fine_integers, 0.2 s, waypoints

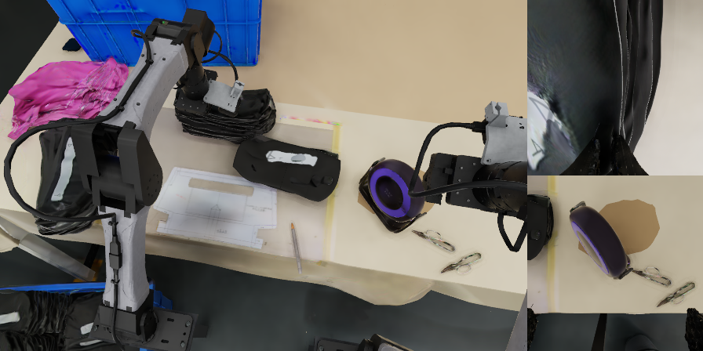R 275 -280 298, 44 -1 -90, -2 -100 0, 94. L 485 200 115, 17 0 -99, -98 8 -17, 9. Camera 23 -20 752, 43 7 -90, 16 -99 0
27475,-28004,29774,30558,-268,7012,9400,48547,20016,11479,-20396,22148,-1790,899

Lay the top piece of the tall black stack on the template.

27463,-28002,29793,30556,-269,7019,9400,48590,20020,11687,-20403,22156,-1779,0
